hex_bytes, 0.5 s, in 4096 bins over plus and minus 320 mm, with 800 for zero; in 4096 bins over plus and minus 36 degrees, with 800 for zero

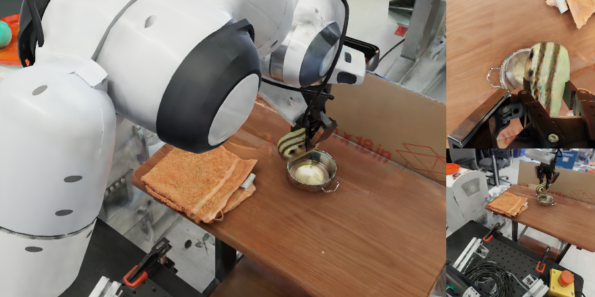R 149 779 756, 0 100 0, -55 0 84, 41. Camera 890, 0 73 68, 100 0 0

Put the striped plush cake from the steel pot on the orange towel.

8067FF7F4800800800FC9
